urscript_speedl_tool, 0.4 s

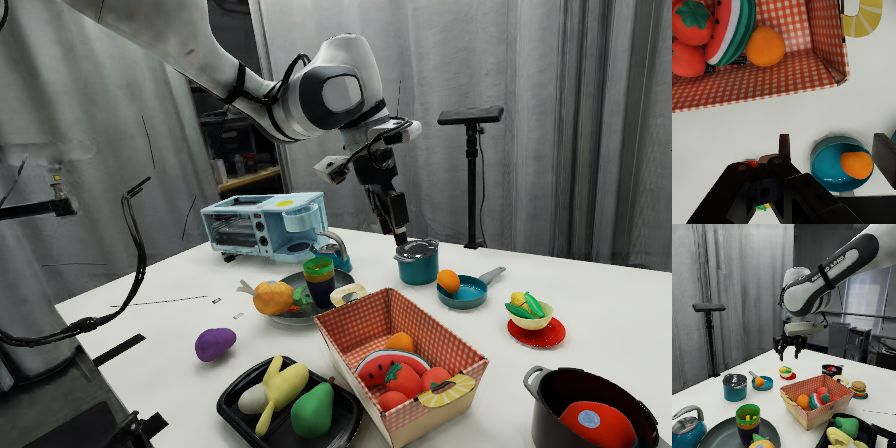R 73 237 591, 13 99 1, -23 2 97, 63. Camera 464, -5 31 95, 99 16 0

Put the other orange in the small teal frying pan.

speedl(in_tool([0.078, -0.051, 0.090, 0.10, 0.04, -0.45]), a=5)
rq_move(69)
